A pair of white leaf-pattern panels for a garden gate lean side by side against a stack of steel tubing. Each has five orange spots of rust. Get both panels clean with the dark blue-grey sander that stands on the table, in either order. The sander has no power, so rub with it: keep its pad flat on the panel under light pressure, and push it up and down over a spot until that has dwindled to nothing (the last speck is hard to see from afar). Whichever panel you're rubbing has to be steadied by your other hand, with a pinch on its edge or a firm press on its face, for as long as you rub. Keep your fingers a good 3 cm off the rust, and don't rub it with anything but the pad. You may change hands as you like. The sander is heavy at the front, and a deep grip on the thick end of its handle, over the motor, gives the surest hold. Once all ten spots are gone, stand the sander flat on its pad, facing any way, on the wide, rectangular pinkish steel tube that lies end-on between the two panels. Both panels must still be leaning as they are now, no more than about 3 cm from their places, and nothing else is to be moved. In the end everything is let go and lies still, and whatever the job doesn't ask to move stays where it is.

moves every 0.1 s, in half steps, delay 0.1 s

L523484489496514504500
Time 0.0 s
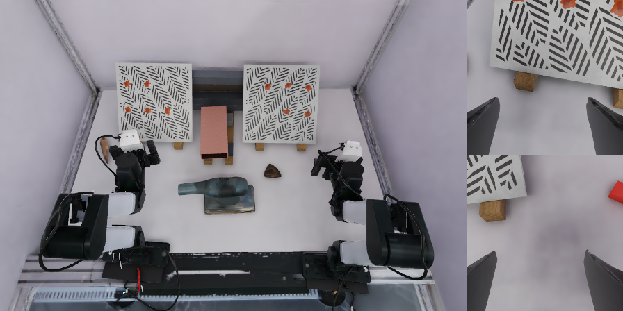C558 R588716377507527596600505492081 L421704384481517597598504519081

L545466480490530507500
L565448471487542510500
L578444470485550513500
L585458471476554516500
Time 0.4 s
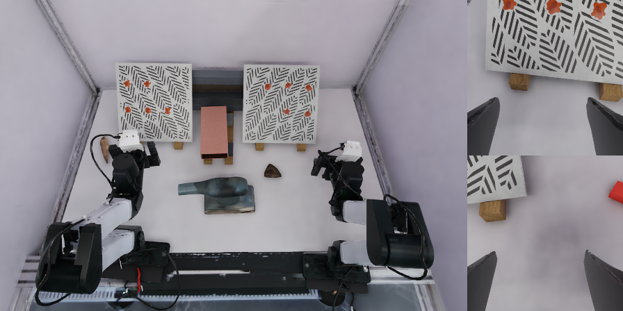C558 R588716377507527596600505492081 L425697380490516598599505509081

L586472467470556519500
L586480461469556520500
L589478458472558520500
L589478456475558520500
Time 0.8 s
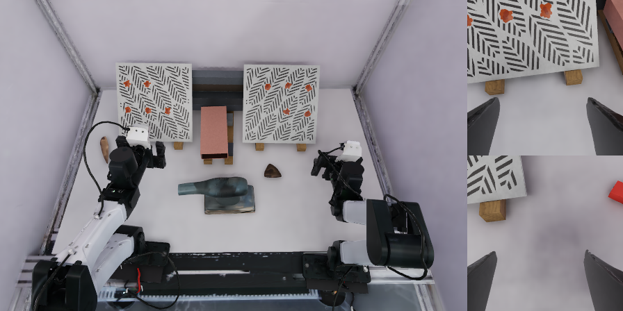C558 R588716377507527596600505492081 L437690377513525596598511484081

L590476454477556517500
L589478453480556517500
L590476451482556516500
L587480451485554516500
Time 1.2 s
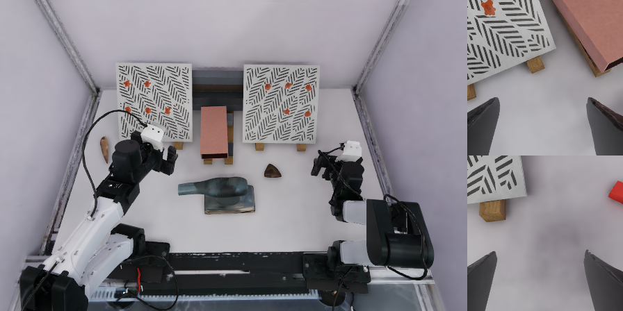C558 R588716377507527596600505492081 L450687371535537586589514458081

L590482451485554516500
L590484451486554514500
L589486453486554514500
L589484453487554513500
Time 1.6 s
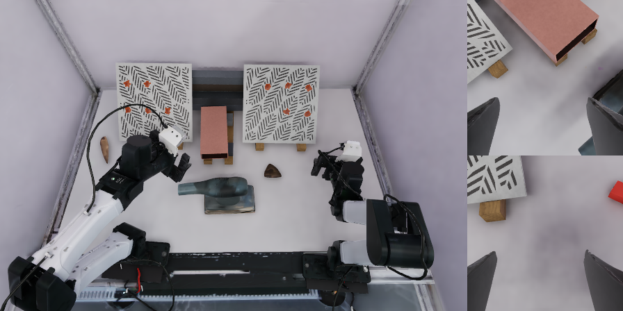C558 R588716377507527596600505492081 L463686364553547571574515435081

L589484453487554513500
L589480453487554510500
L589478453489554509500
L587482451489554509500
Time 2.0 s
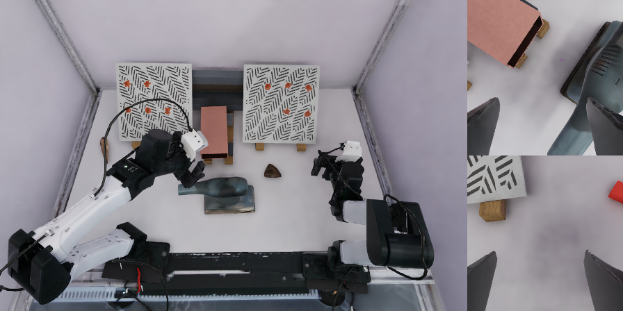C558 R588716377507527596600505492081 L476687358564558550555512417081

L586488450489554509500
L580492453490552507500
L570496460490546504500
L559496466492542503500
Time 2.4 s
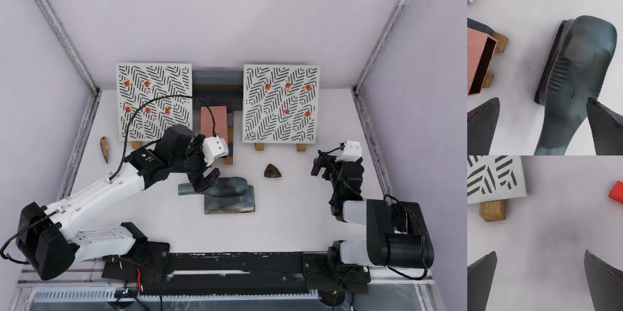C558 R588716377507527596600505492081 L487688352569565532535508407081

L551494471493536501500
L542492477496530499500
L535490479497526497500
L530490481499524496500
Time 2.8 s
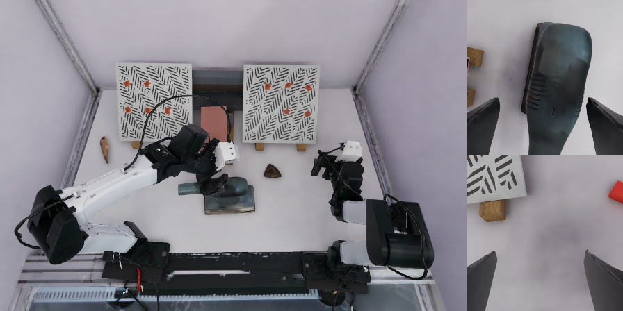C558 R588716377507527596600505492081 L494692348570569516519503402081

L530488484500522497500
L530486487500520497500
L530486487499520496500
L528486489499520496500
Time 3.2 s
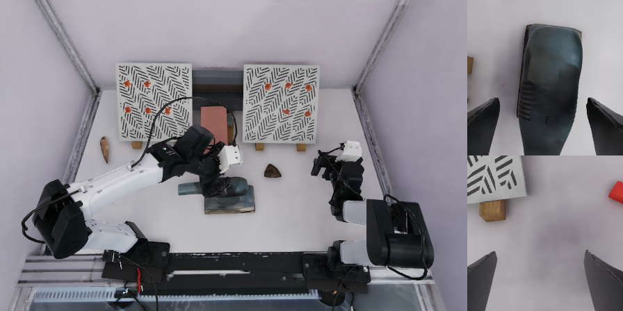C558 R588716377507527596600505492081 L497694347570571510513501401081

L523484489500516494500
L520480491500514494500
L517476491501512493500
L514476494501510493500
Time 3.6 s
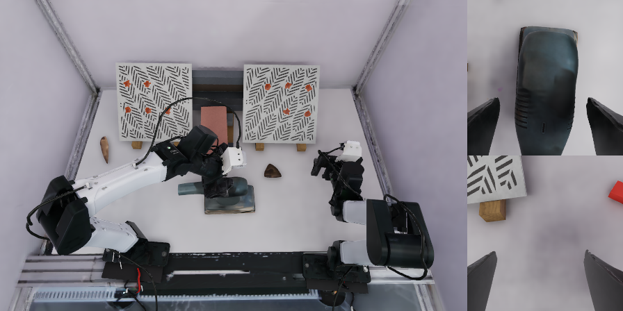C558 R588716377507527596600505492081 L498695346570571507509500400081

L514478494501510493500
L514478494501508493500
L513480496500508494500
L510486496500506497500
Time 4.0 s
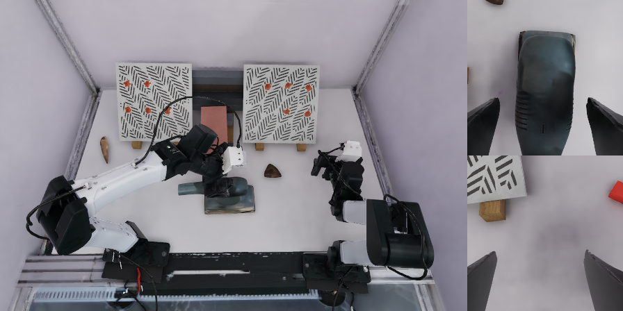C558 R588716377507527596600505492081 L499693346571570506508501400081

L504494496
hold
L497506497
L497504500
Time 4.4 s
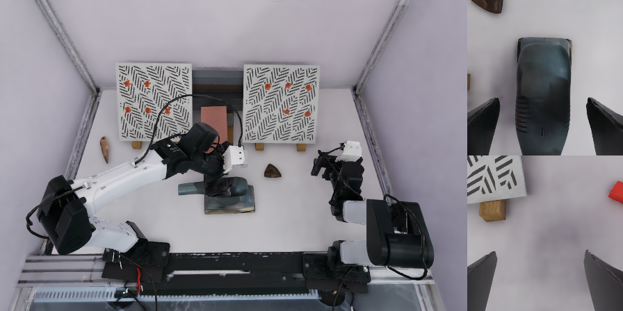C558 R588716377507527596600505492081 L500691345572569504505501400081

L499504501
L499504501
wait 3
L487512501499500516500
L477524503500502531500
L469542503499504544500
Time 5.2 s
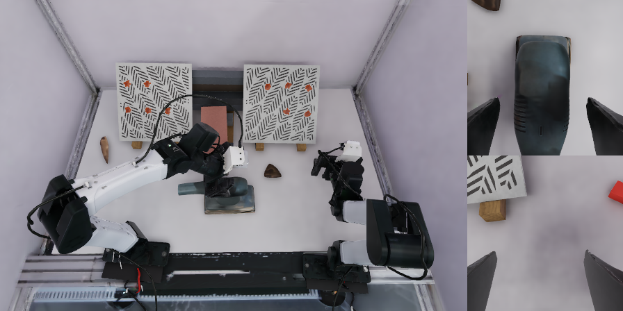C558 R588716377507527596600505492081 L500692345572570503504500400081

L462554502502504552500
L460570500502502547500
L465574499503500540500
L470566502504498530500
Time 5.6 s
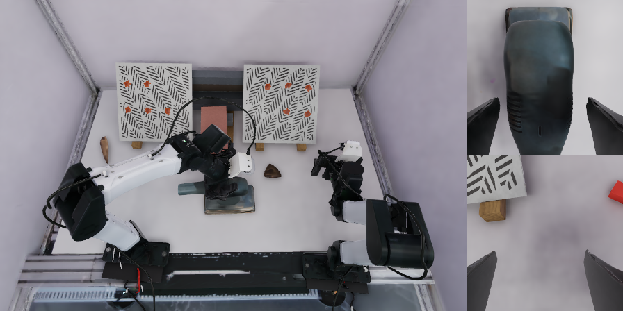C558 R588716377507527596600505492081 L498699344556583499501498400081

L476548502504498521500
L479548502504498516500
L484546504504498510500
L486548503504498507500
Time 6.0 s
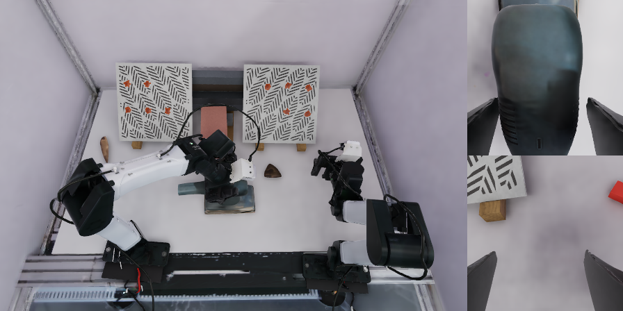C558 R588716377507527596600505492081 L496706344547588499501499400081

L490544504503498506500
L493536504504498504500
L496532507504498504500
L494532506504498504500
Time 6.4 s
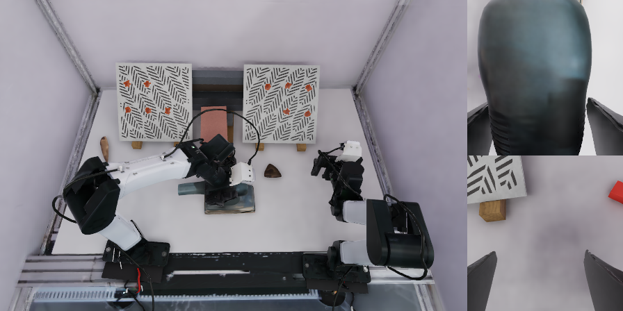C558 R588716377507527596600505492081 L495711344546589499501498400081

L493534504503498506500
L492532503503498506500
L490526501503498506500
L490520501
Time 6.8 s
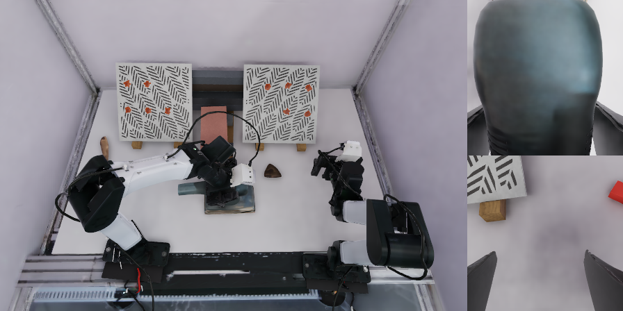C558 R588716377507527596600505492081 L496713345546589499501499400081

L489516500
L489516500
L489516500
L487516499503498506500
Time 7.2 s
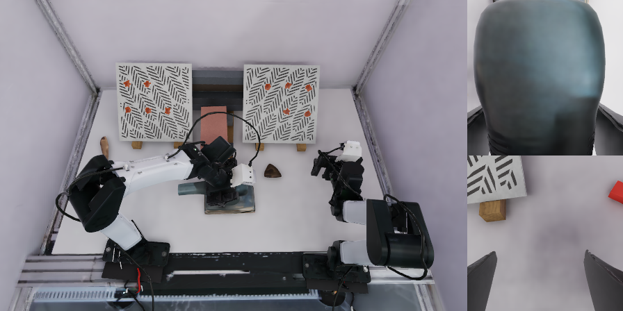C558 R588716377507527596600505492081 L496714345546589500501499400081

L489514500
L492510500
L493510499
L493510499
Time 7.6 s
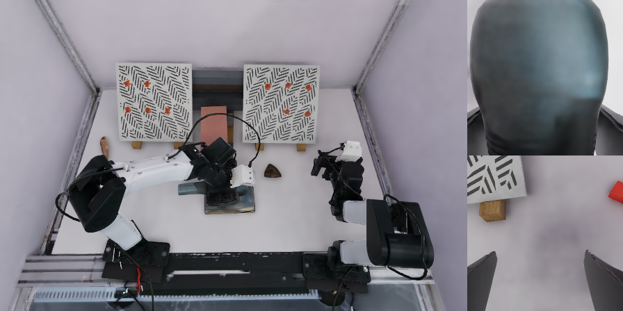C558 R588716377507527596600505492081 L496714345545589501501500400081

L491510497
L491510497
L491510497
L493510499
L491510497
L491510497
L491510497
L491510497500500503460
L491510497500500503460
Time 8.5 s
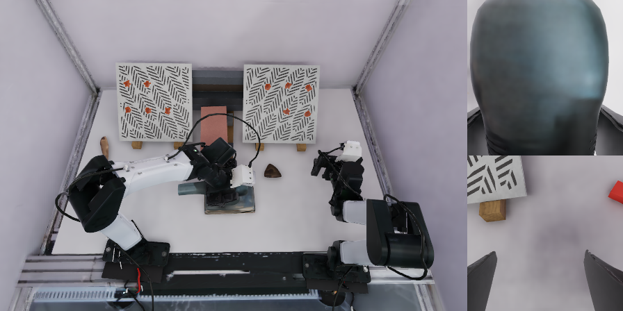C558 R588716377507527596600505492081 L496714345545589501501501400081

L493510504501500501460
L493512499499500501460
L494512497497500500460
L494512497499500501460
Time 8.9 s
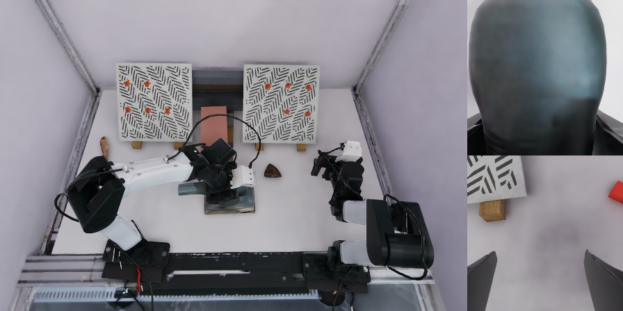C558 R588716377507527596600505492081 L496714344545589502501501400065

L500482497499500499490
L504452496497500494490
L508424494497500492490
L510418496497500492490
R460470506501494499493 L518372498500498486490
R421442509501488499493 L534326505505496475490
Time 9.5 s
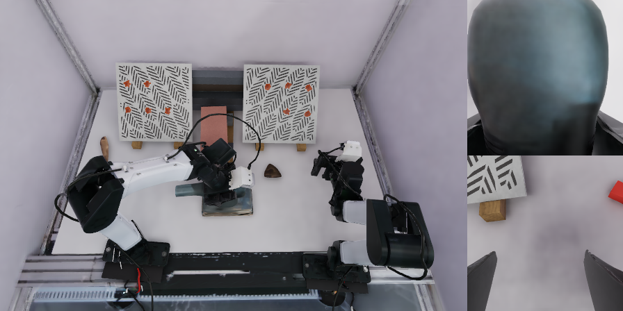C558 R588716377507527596600505492081 L493714343541591499501499400065

R427440512503490500488 L544332512508496469490
R460448514506498500492 L550354518513496465490
R463454514500502500495 L533340515515486465490
R473476507494504500500 L524358510514488469490
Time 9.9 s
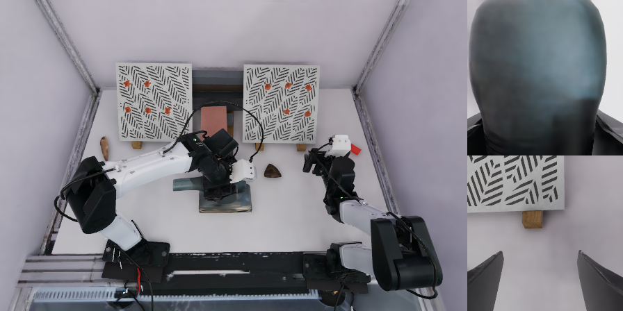C558 R576709378498525597600504501068 L493704343538592497502496400065

R435440515500496500500 L511318511515478467490
R458442514504500501493 L521332515518482465490
R475456511503502503493 L524350515518486465490
R460448512503502503495 L503338517521476467490
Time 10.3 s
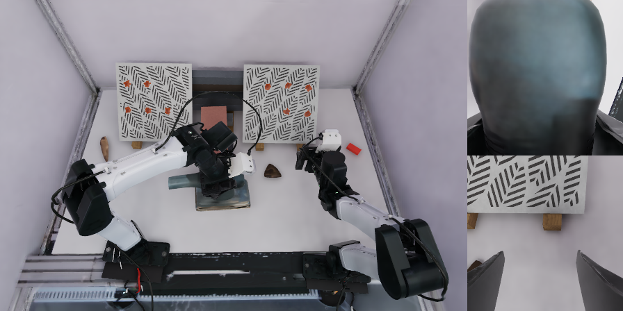C558 R567704379494526596600503506064 L491694342537593499509496400065

R428430513501496501500 L476320519521464473490
R431426516504496501492 L479330519521468473490
R459440513506500503493 L493348518522476469490
R476460510501504501495 L486370523524474467490
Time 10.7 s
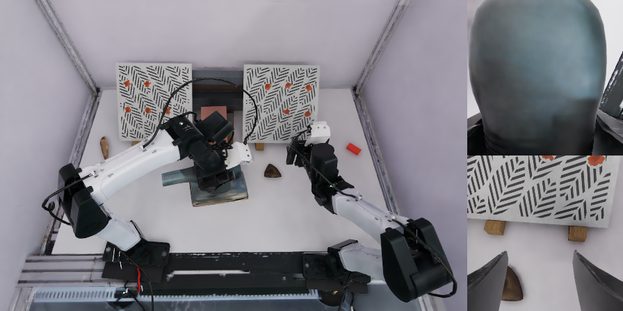C558 R557697381488525596599502512057 L488683343535593505518498402065

R463460512500502500500 L473384527521470470490
R436438519504498501500 L462378536522464472490
R441442520506498503500 L471374538527466467490
R441456523503498503492 L469376543531466466490
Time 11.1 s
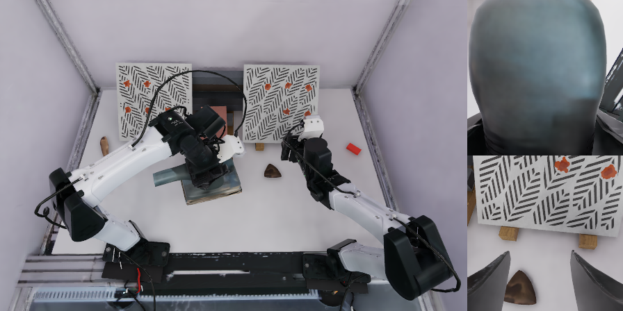C558 R550691382485525596599502515055 L482680344532594509530499405065

R441468529500498500492 L468388544534466463490
R427466534500496500494 L461396548532464464490
R437466530504496501500 L468404544532468467490
R438470531504496501493 L465416547531468469490
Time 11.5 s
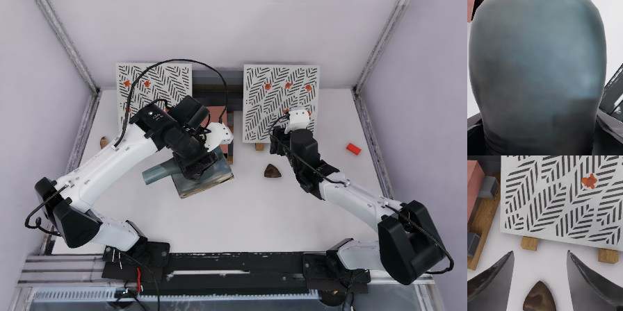C558 R541689386482526595598501519047 L476675348533593516542501409065

R437478539504496501493 L465424547530468470490
R423476550506494503495 L456430553530466470490
R434476541506496503500 L469430548532472470490
R434474541509496503492 L471428550535472470490
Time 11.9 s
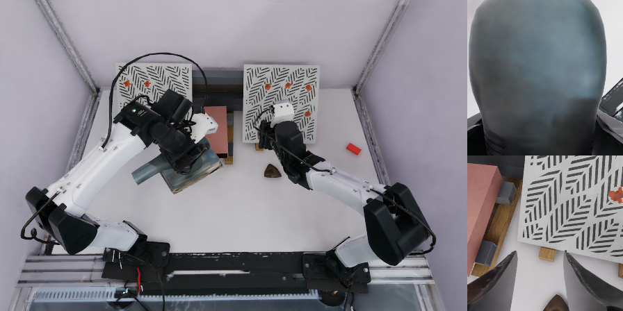C558 R530689391477528593597500524041 L466674353530592524557503418065

R430470546510494504492 L472426554538472470490
R418468554511492506495 L466424565541466470490
R431470547511494506500 L474422564542470471490
R428472544510492504493 L475422565544472473490
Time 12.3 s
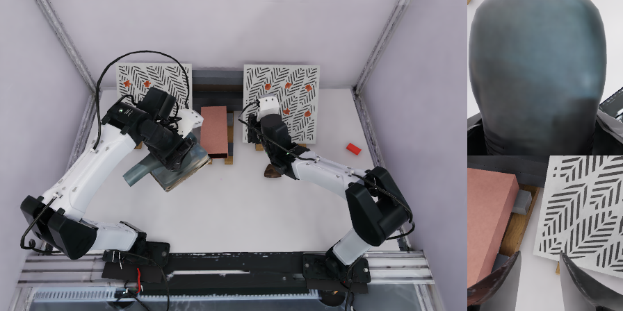C558 R520690397473528592596500528034 L458675356527592529568503426065

R424470546510490504493 L472420568544470473490
R410468554513488504495 L464420574547466473490
R424474540511488503500 L472420568545472474490
R422480539510488501493 L472418568549472476490
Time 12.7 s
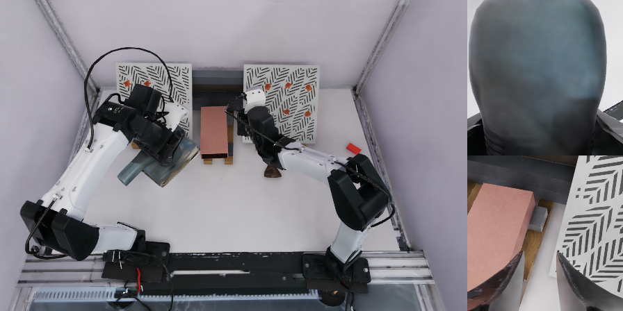C558 R510690405470526592595500531027 L450676361524591534578503437065

R418476540509488503493 L469416571549472476490
R407472551510486504494 L461414577551468477490
R421478537507488501500 L469412574551472480490
R425490533504486499492 L469412577552472481490
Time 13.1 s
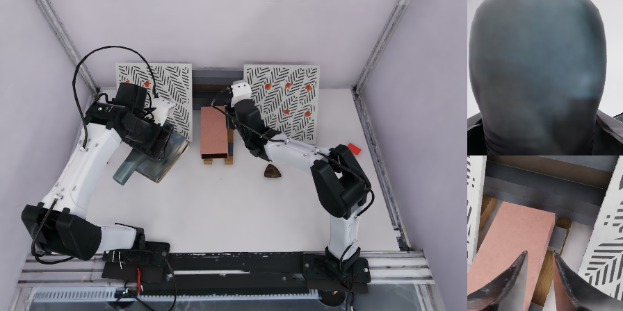C558 R499689412465523591593500536021 L443677364520590539586503449065

R422494533503486497493 L467414579552472481490
R411490542504484499495 L455414585552466481490
R425494530503486497500 L459414581551470486490
R425498527501486496495 L461412585552472487490
